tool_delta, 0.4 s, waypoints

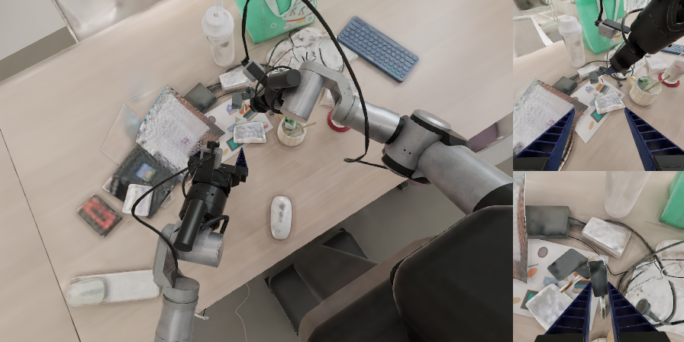R 1 847 391, -43 82 39, 67 0 74, 25. L -80 736 196, 19 47 86, 98 0 -21, 80. Camera 928, 0 98 18, 100 0 0

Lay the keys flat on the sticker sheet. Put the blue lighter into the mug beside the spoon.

R479480546500499500490 L500500500500500500501
